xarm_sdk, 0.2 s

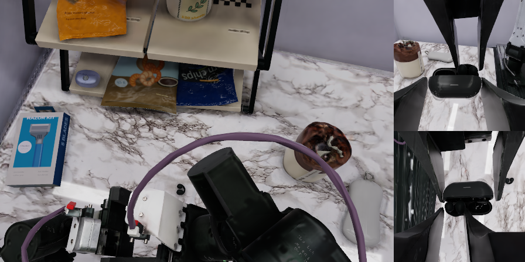R 181 22 247, -17 64 -75, 99 14 -10, 26. L 192 48 228, 19 -95 25, -98 -20 0, 69. Camera 156 -5 777, 38 10 -92, 25 -97 0
right.set_servo_cartesian([181.1, 21.8, 247.1, -172.8, -40.6, 93.5])
right.set_gripper_position(213)
left.set_servo_cartesian([191.5, 48.4, 228.1, 0.8, -75.3, 100.7])
left.set_gripper_position(563)

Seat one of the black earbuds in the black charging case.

right.set_servo_cartesian([181.3, 28.7, 241.2, -172.6, -40.5, 93.3])
right.set_gripper_position(169)
left.set_servo_cartesian([191.6, 48.5, 228.3, 1.0, -75.3, 100.6])
left.set_gripper_position(232)
